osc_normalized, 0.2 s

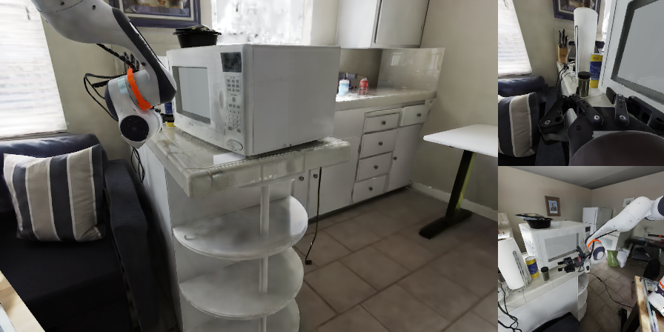R 664 281 74, 69 72 -11, 72 -69 2, 64. Camera 58 -629 276, 73 58 -36, 62 -79 0

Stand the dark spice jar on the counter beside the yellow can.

[0.001, 0.001, -0.003, -0.001, 0.007, -0.004, -0.47]
